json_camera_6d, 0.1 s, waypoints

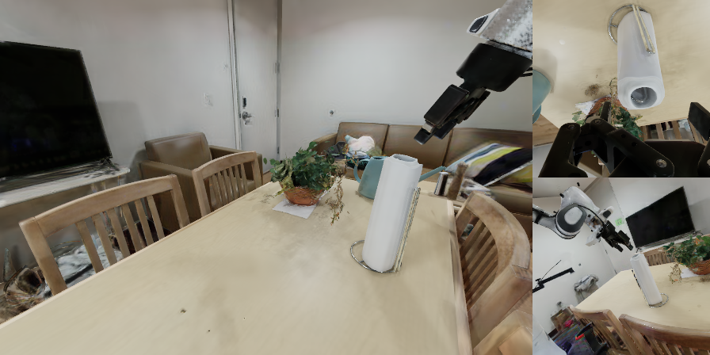R 329 -76 436, -24 72 65, -82 21 -53, 84. Camera 424, -1 -93 -36
{"arm": {"position": [0.329, -0.076, 0.436], "rotation": [0.519, 0.659, -0.544, -0.821, 0.209, -0.530], "gripper": 0.084}}

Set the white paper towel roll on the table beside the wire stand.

{"arm": {"position": [0.329, -0.073, 0.440], "rotation": [0.529, 0.652, -0.544, -0.816, 0.216, -0.536], "gripper": 0.084}}
